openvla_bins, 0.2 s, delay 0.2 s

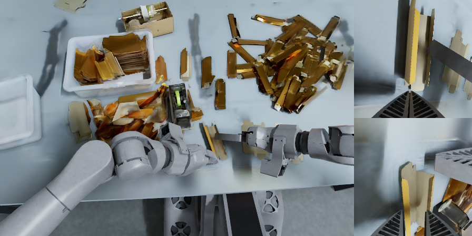R 147 61 757, -68 -1 73, -73 -11 -68, 27. L 116 132 723, 63 17 76, 71 -52 -47, 0. Camera 748, -1 -42 -91

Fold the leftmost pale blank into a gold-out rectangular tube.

128 128 128 128 128 128 58 131 128 132 128 128 128 0
